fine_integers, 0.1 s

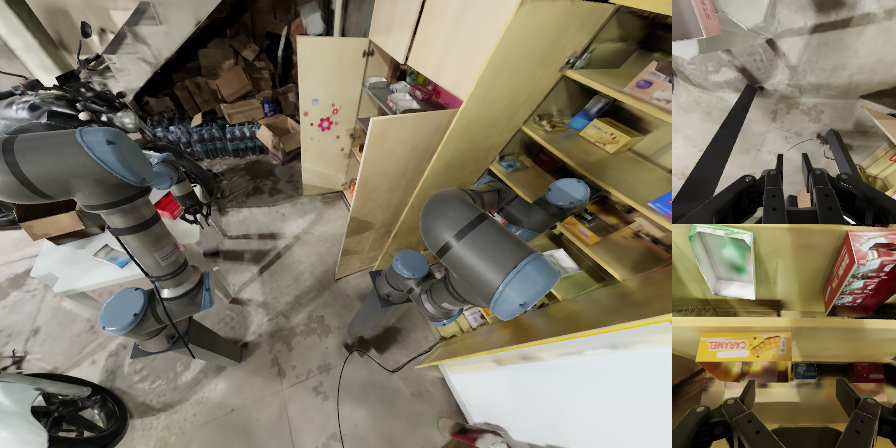R 30 -978 604, 17 -86 -48, 98 19 0, 88. L 422 350 221, -37 -21 -91, 52 -85 -1, 24. Camera -274 -24 1078, 57 -21 -79, -21 -97 11
3002,-97821,60435,13923,16885,-8222,8759,42156,35024,22075,28559,8037,-6395,2379

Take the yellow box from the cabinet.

3077,-97972,60340,13930,16892,-8219,8360,42169,35026,22086,28558,8024,-6388,2415
